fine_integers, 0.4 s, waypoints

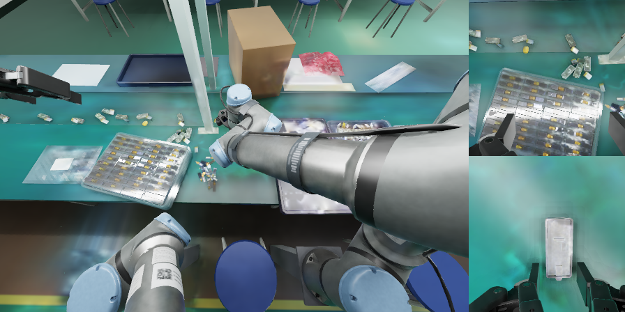R 499 -12 6, 0 0 -100, 75 -66 0, 38. L 374 374 408, 48 2 -88, 1 -100 -2, 88. Camera 125 0 640, 45 1 -89, 1 -100 0
49948,-1197,575,28596,12925,-1,3777,37368,37414,40821,-30263,-138,-7667,8752

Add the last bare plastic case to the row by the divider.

49859,-1308,1477,28596,12920,-8,759,37369,37415,40823,-30263,-139,-7667,8760
